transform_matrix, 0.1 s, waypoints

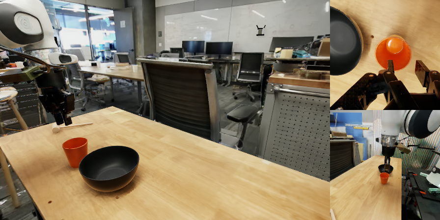R 439 152 159, 5 -15 -99, -25 96 -15, 34. Camera 229 -445 389, 72 60 -33, 64 -77 0
matrix: -0.968 -0.247 0.049 0.439 -0.252 0.957 -0.147 0.152 -0.010 -0.154 -0.988 0.159; gripper: 0.034

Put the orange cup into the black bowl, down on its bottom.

matrix: -0.971 -0.235 0.051 0.444 -0.240 0.959 -0.150 0.168 -0.014 -0.158 -0.987 0.134
